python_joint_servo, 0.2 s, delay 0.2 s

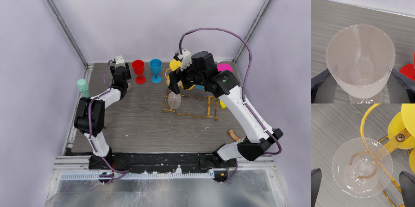R joints 35 82 101 -54 -8 -3, 295 -73 362, 58 58 -57, 68 -73 -5, 87. L joints -15 104 64 24 -28 -7, 520 245 175, 94 23 -26, 24 -97 -1, 52. Camera -162 11 973, 49 2 -87, -1 -100 -3
right.servo_j([0.603, 1.428, 1.758, -0.940, -0.138, -0.044])
right.gripper.move(0.087)
left.servo_j([-0.258, 1.819, 1.115, 0.424, -0.483, -0.124])
left.gripper.move(0.052)

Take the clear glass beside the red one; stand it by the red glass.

right.servo_j([0.603, 1.431, 1.702, -0.845, -0.138, -0.045])
left.servo_j([-0.256, 1.824, 1.112, 0.419, -0.475, -0.125])
left.gripper.move(0.039)
